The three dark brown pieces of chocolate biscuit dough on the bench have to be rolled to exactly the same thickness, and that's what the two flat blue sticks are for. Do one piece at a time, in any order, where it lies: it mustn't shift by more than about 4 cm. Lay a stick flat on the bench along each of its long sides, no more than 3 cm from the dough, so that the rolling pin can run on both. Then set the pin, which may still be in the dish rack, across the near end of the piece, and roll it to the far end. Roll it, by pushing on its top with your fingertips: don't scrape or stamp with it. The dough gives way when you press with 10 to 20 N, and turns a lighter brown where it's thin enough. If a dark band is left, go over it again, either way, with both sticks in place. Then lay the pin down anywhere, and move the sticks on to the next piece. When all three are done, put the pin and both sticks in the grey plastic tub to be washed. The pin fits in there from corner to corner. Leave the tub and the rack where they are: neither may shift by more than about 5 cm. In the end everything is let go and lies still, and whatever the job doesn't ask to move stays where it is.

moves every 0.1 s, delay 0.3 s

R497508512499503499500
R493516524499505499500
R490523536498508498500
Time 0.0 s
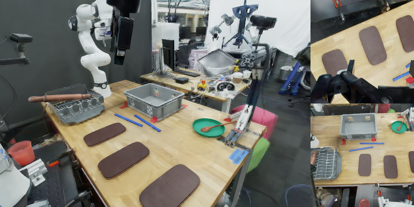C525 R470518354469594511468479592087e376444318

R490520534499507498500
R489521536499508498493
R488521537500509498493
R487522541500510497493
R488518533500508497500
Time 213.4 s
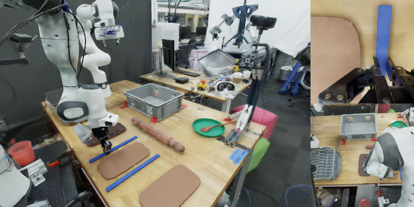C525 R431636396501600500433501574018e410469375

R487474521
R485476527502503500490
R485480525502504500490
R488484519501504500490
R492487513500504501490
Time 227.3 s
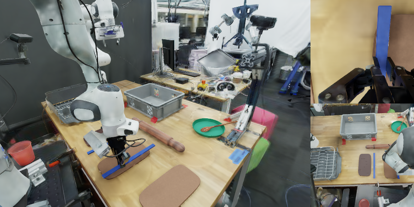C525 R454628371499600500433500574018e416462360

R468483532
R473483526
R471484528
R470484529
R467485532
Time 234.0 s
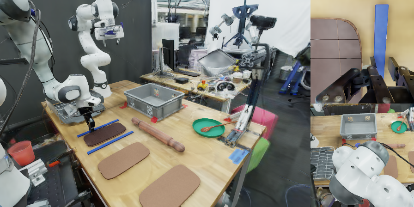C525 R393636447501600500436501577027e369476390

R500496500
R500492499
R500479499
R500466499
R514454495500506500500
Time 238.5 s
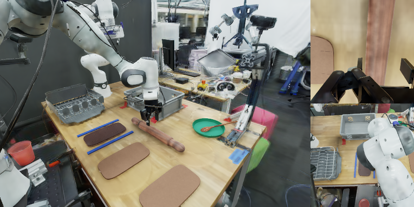C525 R489617430500600501570499571064e402482390

R503503499499503501500
R502501499499503501500
R502500499499503501500
R502499498499503501500
R501499498499503501500
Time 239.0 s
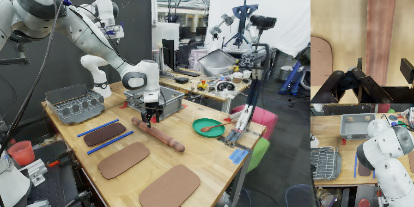C525 R490619430500600501571499571064e403484391

R501500498499503501500
hold
hold
hold
hold
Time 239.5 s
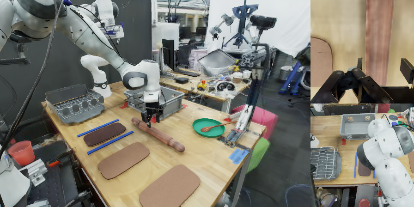C525 R490619430500600501573500569064e403484391

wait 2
R500499498
R501511499
R502523499499498500500
R502535500
R502544502
R503540503
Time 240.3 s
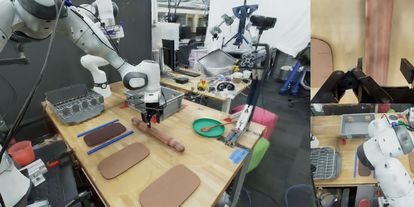C525 R490621429499600500573501568064e404486392

R504532505
R504519506503499498500
R503508507503499498500
R502502507504499499500
R501499507504499499500
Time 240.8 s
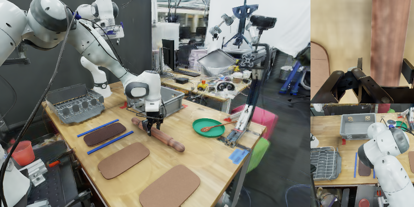C525 R490633428498600496573504569064e406493394

R501499506504499499500
R500499505504499499500
R499499504503499499460
R499499502502499500460
R498498500501500500460
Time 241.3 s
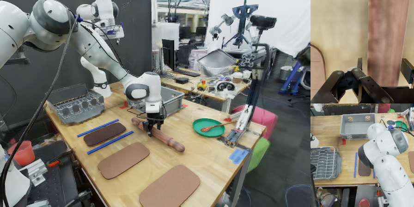C525 R491634429500600498572502569064e407495395

R498498499501500500460
R498498499501500500460
R498498499500500500460
R497498499
R497498499
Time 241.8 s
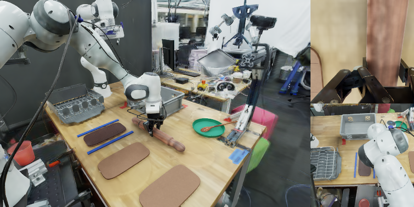C525 R491634430500600499572501569050e407495395

R497498499
R497498499
R497489499
R497479499
R487467498
R478455497
R465458495
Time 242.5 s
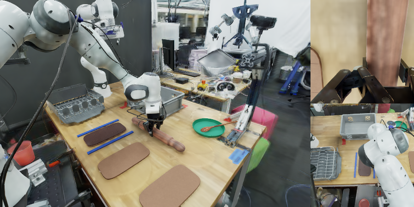C525 R491634430500600500572500569050e406493394

R456464492498501500490
R450474489
R465482489498502499490
R467485489498502498490
R468485490498503498490
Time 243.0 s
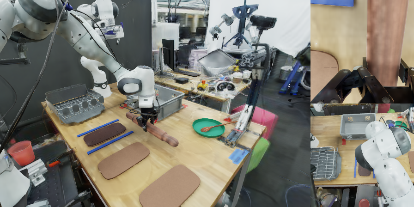C525 R481625430499600501572500570050e401485392

R463485492499503498490
R472485495499503499490
R469485497500503499490
R467485497500503499490
R463485497501504498490
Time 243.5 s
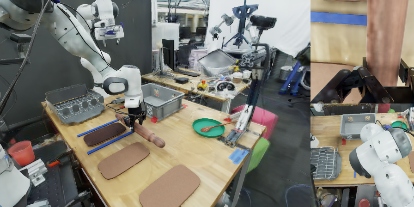C525 R463624426498600499572502570050e391477389

R472486498501504498490
R468487499501504498490
R466488500502504499490
R461488500502504499490
R471489502502504499490
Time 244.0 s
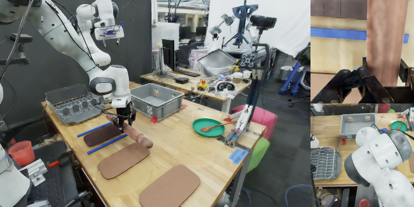C525 R450623424499600498572502569050e384472386

R468489502502504499490
R466490502502504499490
R461491502502504499490
R470491504503504499490
R467492504503504499490
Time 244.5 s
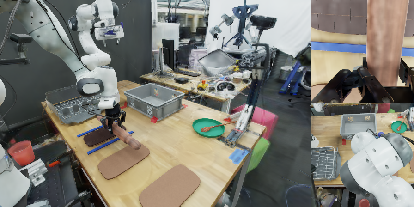C525 R436623422499600497572503569050e378468383

R465493504503504499490
R461494503503505499490
R470493504502504499490
R468494504502504499490
R468494505503504500490
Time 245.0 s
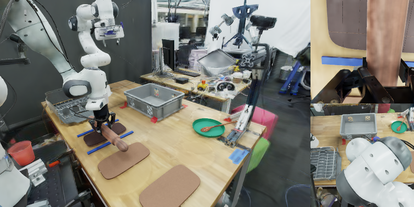C525 R421624420499600497573502568050e373465381

R467495505503505500490
R469495506503505500490
R480493507503504499490
R484493508503504499490
R487493508503504500490
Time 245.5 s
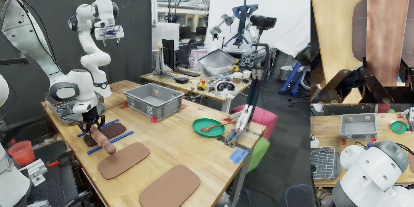C525 R408625418499600497574503568050e368464379

R487493508503504500490
R488493508503504500490
R489493508503504500490
R489493508503504500490
R489493509502504500490
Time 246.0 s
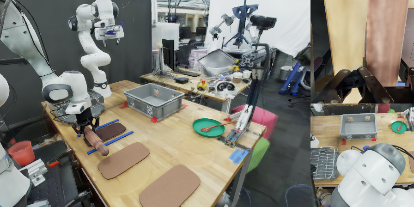C525 R402626418500600497574502568050e366464378

R490493509502504500490
R491493509503504500490
R494493509503504500490
R497493509503504500490
R499492509502504500490
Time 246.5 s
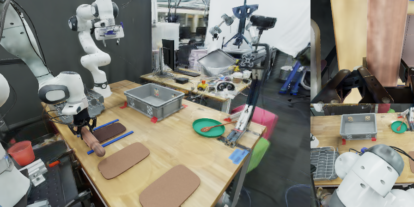C525 R399626417500600497574502567050e364464378

R500492509502504500490
R500492509502503500490
R500492509502503500490
R501492509502502500490
R501494507
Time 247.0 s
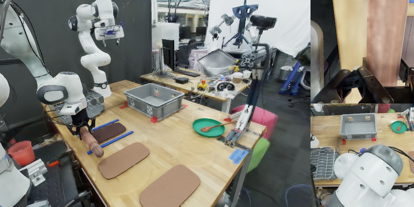C525 R398626417500600497575502567050e364464377

R502496504
R502499501
hold
R501502499
R500502499
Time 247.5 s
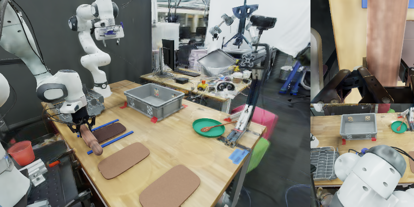C525 R398624420500600500576500565050e364463376

R500502499
R500502498
R500502498
R500502499
hold
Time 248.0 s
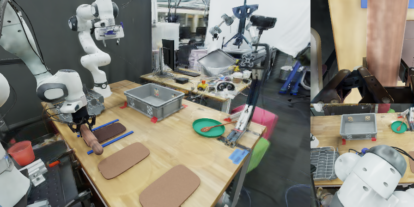C525 R398624420500600500576500565050e364463376

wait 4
R501508501
R501515501
R501519501
R501521503
R503518505
R504516507
R503512507
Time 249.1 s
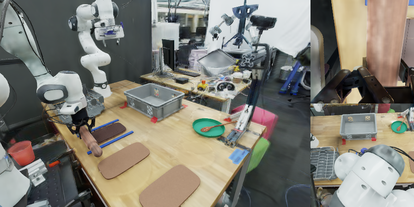C525 R397627418499600498576503565050e364464378

R502510507
R502507507
R502506507
R502505506
R502505506
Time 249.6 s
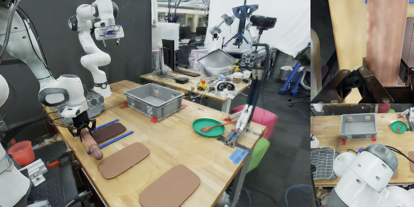C525 R397630418499600497576503565050e365467381

R502505505503500499518
R502505505503500499518
R502504504502500499518
R501504502500500499512
R500504500
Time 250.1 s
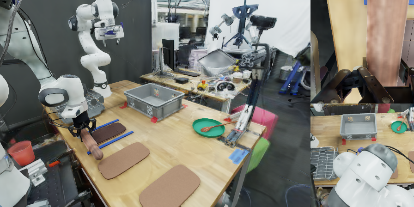C525 R398630419499600499576501564055e365467381

R499504498
R499504497
R499502498
R498501499
hold
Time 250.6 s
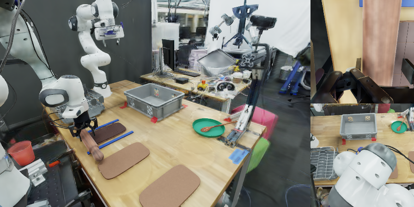C525 R398631420500600500576500565068e365468382

hold
R500485500500498500500
R501472500500495499500
R500460499500489498500
R495450495500485498500
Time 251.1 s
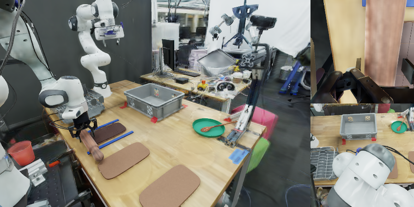C525 R398632420501600499576500565068e364468381

R490457490500481499500
R488468486500478499500
R488482483499476499500
R493490483498473497500
R496494485498472496492
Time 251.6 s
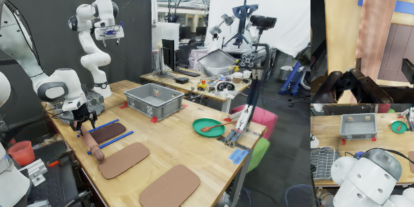C525 R398621423508600500562495578068e360463375

R496495487499471495492
R495495488499471495487
R494496489499471495494
R493496489499471496488
R493497489499471496494
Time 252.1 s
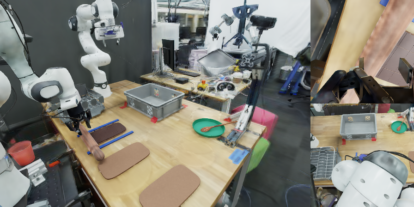C525 R397620421514599502534493594059e359461372

R494497489499473496490
R496497489499476497500
R498497490499482498494
R499497491499486499500
R500497493499490500500
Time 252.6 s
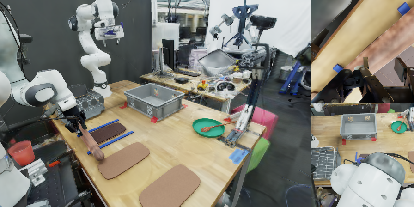C525 R395620419520598507502493600043e358461372

R500496493499493500500
R500497493500495501500
R500497493500496501500
R500497493500497501500
R501496493499497501500
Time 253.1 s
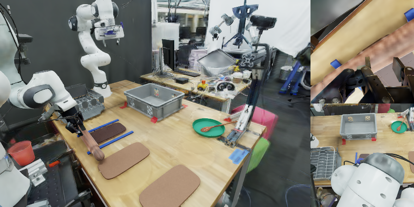C525 R395620419521597508492493599041e358461372

R500496494
R499495496
R499495498
R499495500
R499496500
